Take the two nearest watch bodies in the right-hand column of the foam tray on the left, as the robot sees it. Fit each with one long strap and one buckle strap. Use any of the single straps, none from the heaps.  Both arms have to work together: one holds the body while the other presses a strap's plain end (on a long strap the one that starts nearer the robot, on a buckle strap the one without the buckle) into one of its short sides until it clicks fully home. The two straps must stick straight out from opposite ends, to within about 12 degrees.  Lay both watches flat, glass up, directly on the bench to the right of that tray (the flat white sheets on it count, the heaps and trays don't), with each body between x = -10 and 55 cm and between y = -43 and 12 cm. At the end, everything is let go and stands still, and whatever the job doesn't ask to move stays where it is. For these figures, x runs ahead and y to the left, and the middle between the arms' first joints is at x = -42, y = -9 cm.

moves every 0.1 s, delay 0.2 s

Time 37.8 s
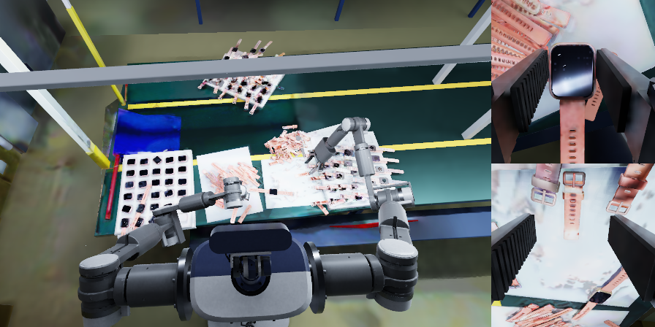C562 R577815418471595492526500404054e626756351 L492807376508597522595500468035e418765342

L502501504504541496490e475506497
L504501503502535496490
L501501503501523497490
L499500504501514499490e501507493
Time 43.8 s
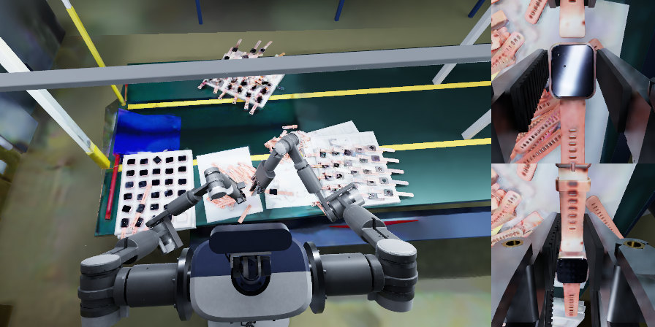C562 R507807382470595487536499407017e585766346 L496807378530595512536500407035e412773335

R499500499
R504500501
R506499502
R507500503
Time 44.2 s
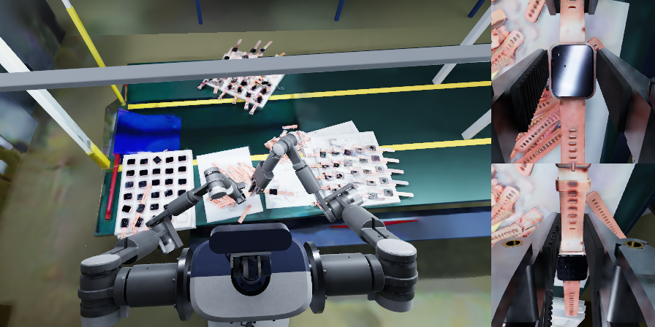C562 R506807382470595488536499407017e584766345 L495807377530595511536500407035e412773335

R505500502
hold
hold
hold
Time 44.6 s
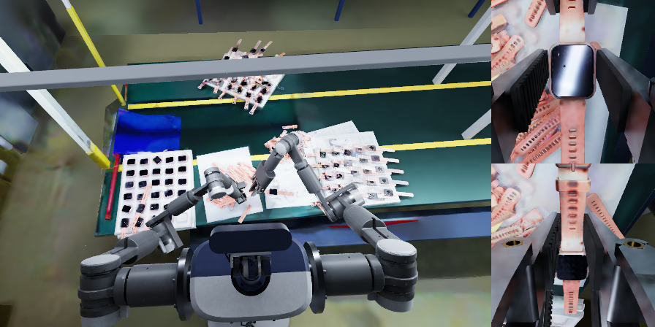C562 R507807382469594487537499407017e585766346 L496807378531594512536500407035e412773335

R500500500500500501517
R500500500499500501517
R500501500499500500516
R499500500500500500505
hold
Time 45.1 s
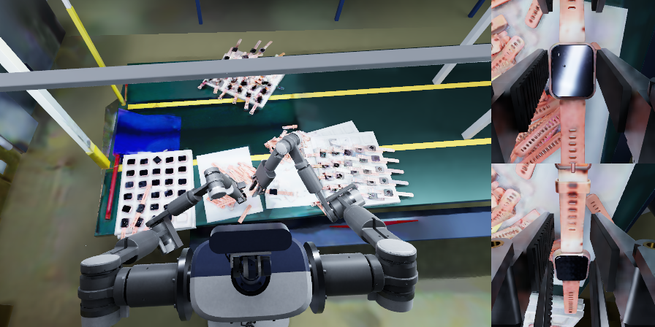C562 R507807382469594487537499407030e585766345 L496807378531594512536500407035e412773335

hold
hold
R503496501
R506491501
R516484503500500500524
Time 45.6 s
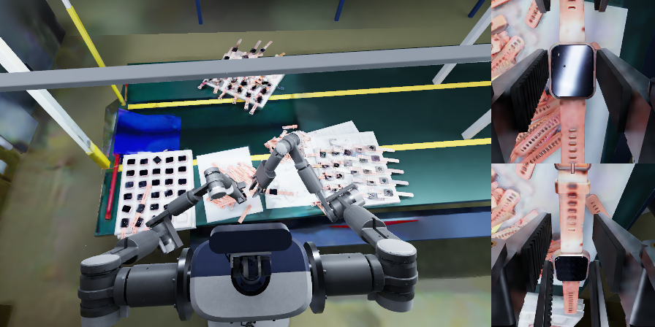C562 R507807382469594487537499407032e585766346 L496807378531594512536500407035e412773335

R525479505500500500524
R540482506501500500517 L505501500500502500490
R550487506 L511501499500505499490
R556492507 L524503498501511499490
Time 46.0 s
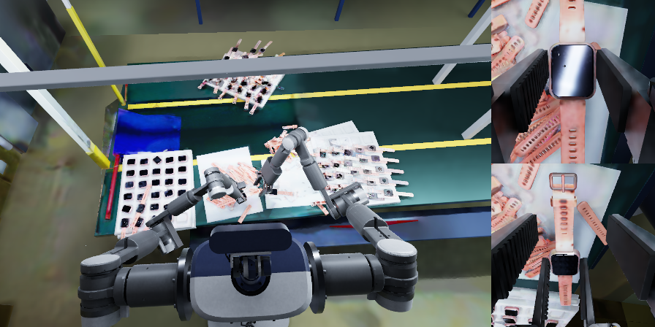C562 R515800383469594486537498407053e590765348 L496807378531594512536500407035e412772335

R557493506 L534504497501515499490
R558494506 L545505496500520499490
R558495506 L553506496500524499490
R550495505 L554506497501523499490
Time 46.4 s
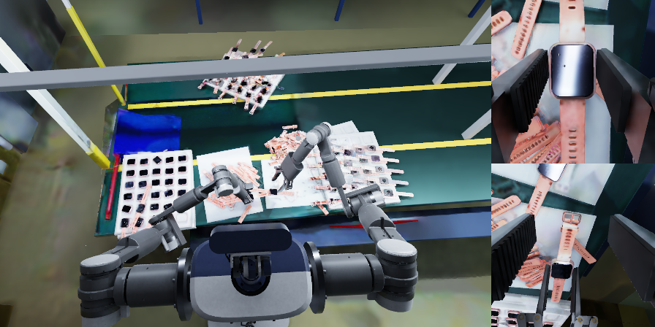C562 R537796386469594486538499407054e604764348 L507809377534594506518500402035e417769338

R543496504 L552506497500522499490
R529498503 L539514497500517500490
R519499502 L527520499500510500490
R508499500 L512526499500505500490
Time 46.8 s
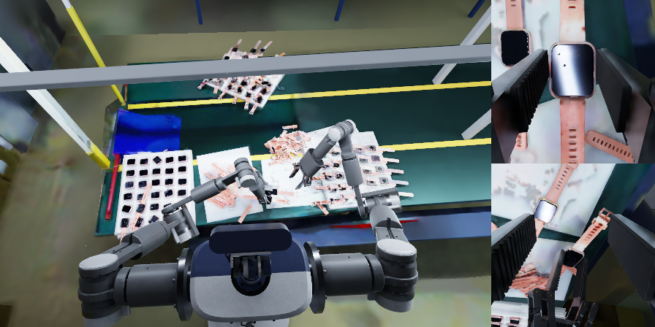C562 R555794388469594487537499407054e617763348 L528813376536593495484501401035e430760343

R503500500 L503527500
L500521499
L499514499
L499510499
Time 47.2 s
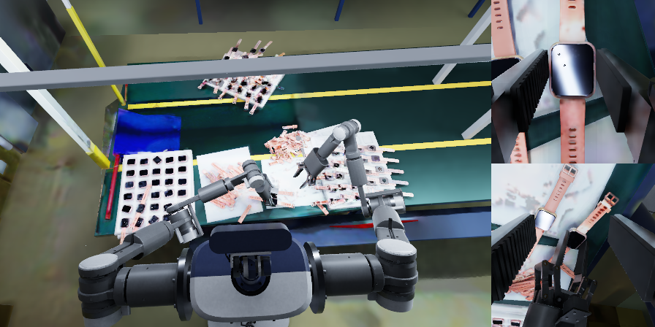C562 R559793389469594487537499407054e620763347 L534822376536593492477501403035e434758343

L499509500
L500505500
hold
hold
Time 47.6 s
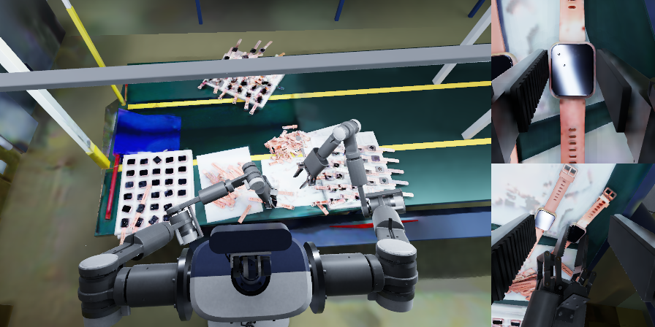C562 R559793389469594487537499407054e620763347 L534826376536593492477501403035e434760342

hold
L499501500500500500514
L500500500500500500507
L500500500500500500507
hold
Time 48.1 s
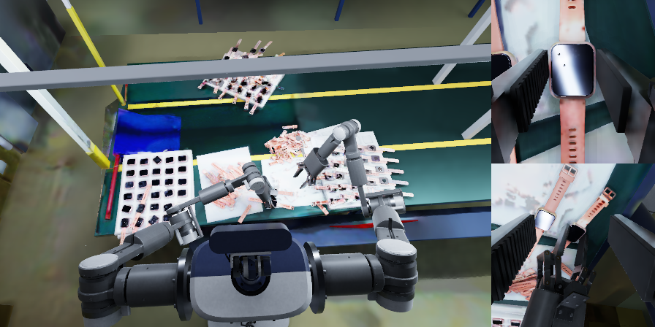C562 R559793389469594487537499407054e620763347 L534827376535593492477501403038e434760342

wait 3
L500493500
L500485500
L497468502
L494454503
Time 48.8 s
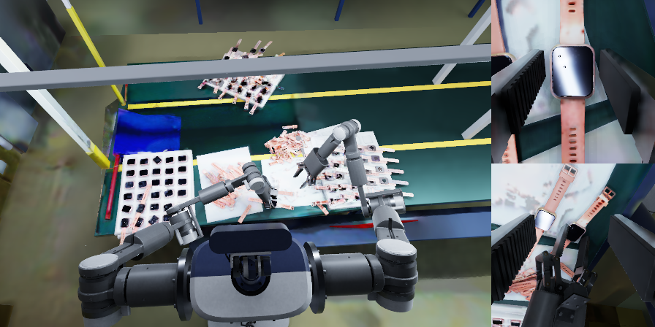C562 R559793389469594487537499407054e620763347 L534825376535593492477501403041e434759342

L484453509500500499520
L473458513500500499520
L475473512501499500514
L483485509
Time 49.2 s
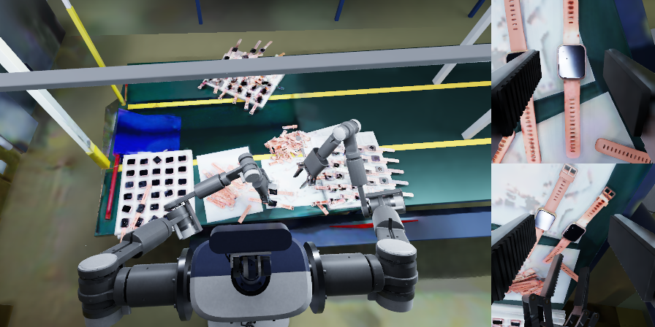C562 R559793389469594487537499407054e620763347 L529808377536593491476500403052e432755346

L492494504
L497498502
hold
hold
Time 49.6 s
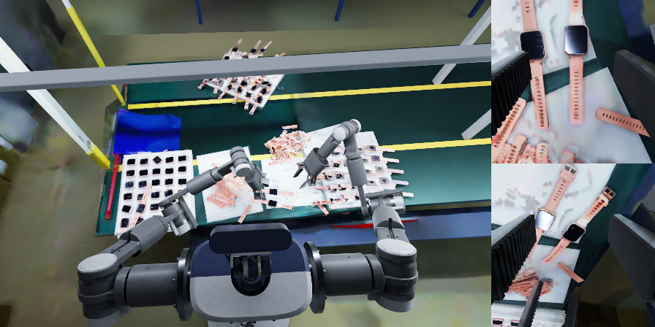C562 R559793389469594487537499407054e620763347 L523803379536593493477501403060e427754349

hold
hold
hold
hold
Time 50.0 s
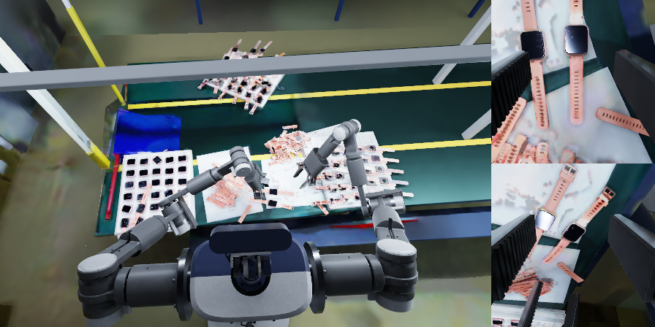C562 R559793389469594487537499407054e620763347 L523803379536593493477501403060e427754349

hold
hold
hold
hold
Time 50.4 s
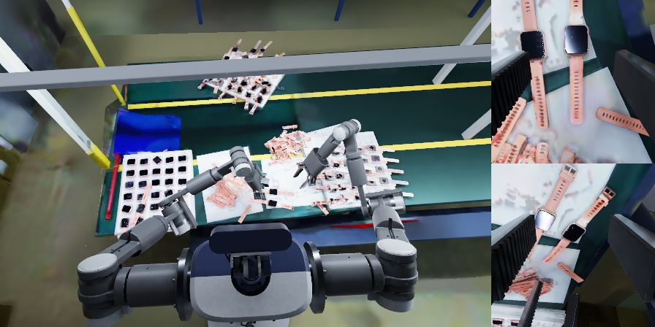C562 R559793389469594487537499407054e620763347 L523803379536593493477501403060e427754349

hold
hold
hold
hold
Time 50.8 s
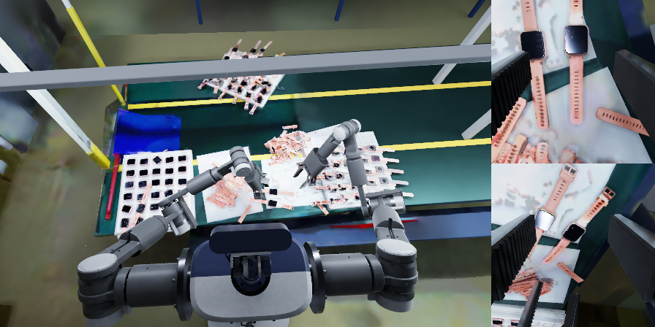C562 R559793389469594487537499407054e620763347 L523803379536593493477501403060e427754349

done
